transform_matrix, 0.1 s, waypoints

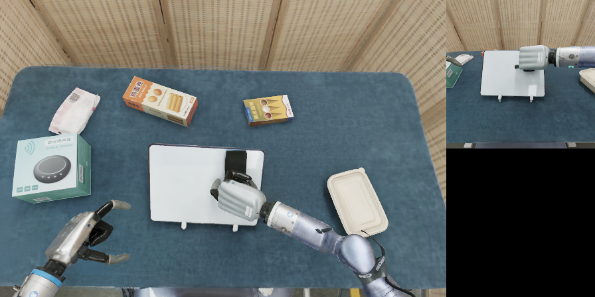R 428 -42 124, 45 2 -89, -1 100 2, 72, tips -29 84 128, -41 145 140, -45 75 99, -54 73 77, -71 74 70. L 284 199 193, 11 -89 -44, 99 14 -5, 93, tips 0 76 136, 9 157 148, 23 79 88, 35 78 70, 53 83 64. Camera 235 -2 847, 37 0 -93, 5 -100 2
right matrix: -0.894 -0.006 0.449 0.428 0.003 1.000 0.019 -0.042 -0.449 0.018 -0.893 0.124; gripper: 0.072; thumb: -0.029 0.084 0.128; index: -0.041 0.145 0.140; middle: -0.045 0.075 0.099; ring: -0.054 0.073 0.077; little: -0.071 0.074 0.070
left matrix: -0.110 0.988 0.108 0.284 0.426 0.145 -0.893 0.199 -0.898 -0.053 -0.436 0.193; gripper: 0.093; thumb: 0.000 0.076 0.136; index: 0.009 0.157 0.148; middle: 0.023 0.079 0.088; ring: 0.035 0.078 0.070; little: 0.053 0.083 0.064

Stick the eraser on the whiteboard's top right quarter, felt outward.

right matrix: -0.892 -0.002 0.453 0.413 0.007 1.000 0.017 -0.043 -0.452 0.018 -0.892 0.141; gripper: 0.078; thumb: -0.029 0.085 0.128
left matrix: -0.108 0.988 0.106 0.284 0.425 0.143 -0.894 0.200 -0.899 -0.052 -0.436 0.193; gripper: 0.098; thumb: 0.000 0.077 0.136
